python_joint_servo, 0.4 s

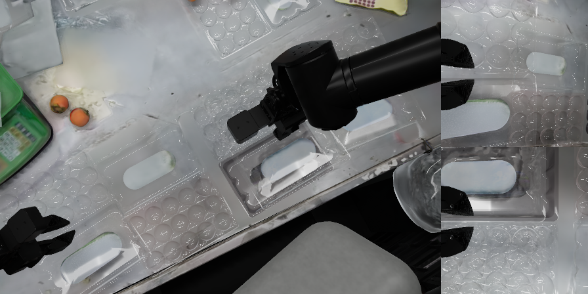R joints -99 -41 124 -116 -45 52 29, 373 -177 73, 0 4 -100, 99 13 0, 16. L joints -97 87 -127 -110 31 15 -42, 342 333 87, 9 -45 -89, -98 -19 0, 16. Camera 201 32 1025, 18 -8 -98, -40 -92 0
right.servo_j([-1.727, -0.708, 2.165, -2.029, -0.777, 0.913, 0.510])
right.gripper.move(0.016)
left.servo_j([-1.691, 1.512, -2.216, -1.927, 0.548, 0.258, -0.732])
left.gripper.move(0.016)

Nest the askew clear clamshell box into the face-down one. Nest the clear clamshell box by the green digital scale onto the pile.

right.servo_j([-1.678, -0.641, 2.119, -2.001, -0.824, 0.956, 0.466])
right.gripper.move(0.000)
left.gripper.move(0.000)
